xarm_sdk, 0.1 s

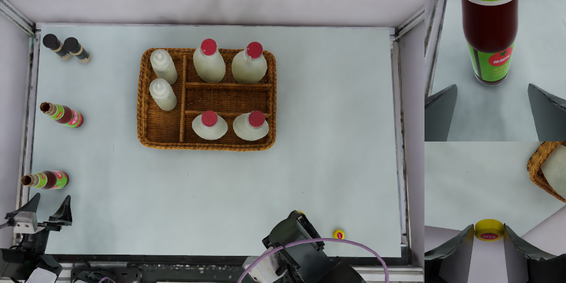R 205 -185 258, 21 11 -97, 77 59 23, 32. L 237 458 48, 97 -6 -22, -6 -100 2, 82. Camera 302 1 1008, 11 0 -99, 1 -100 0
right.set_servo_cartesian([205.3, -185.3, 258.4, 166.8, 2.3, 127.1])
right.set_gripper_position(320)
left.set_servo_cartesian([236.7, 458.1, 48.2, 175.6, -77.3, 1.1])
left.set_gripper_position(815)

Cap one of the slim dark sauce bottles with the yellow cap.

right.set_gripper_position(207)
left.set_servo_cartesian([236.1, 453.4, 43.6, 174.7, -77.4, 1.1])
left.set_gripper_position(825)
